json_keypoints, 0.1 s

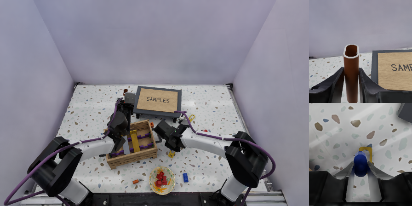R 259 -100 54, 49 -20 -85, -47 -88 -6, 22. L 420 146 244, 99 3 12, 5 -98 -20, 22. Camera -110 21 871, 62 -2 -78, -2 -100 2
{"right": {"points": [200.7, -75.8, 155.6, 268.9, -82.0, 54.9, 249.2, -118.5, 52.4]}, "left": {"points": [300.7, 143.0, 230.0, 420.9, 125.5, 240.3, 418.8, 166.6, 248.7]}}

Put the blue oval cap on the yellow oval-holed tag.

{"right": {"points": [195.5, -78.8, 152.8, 259.0, -96.2, 52.0, 249.4, -113.7, 50.9]}, "left": {"points": [300.7, 142.8, 230.1, 420.3, 136.2, 242.5, 419.3, 155.8, 246.5]}}
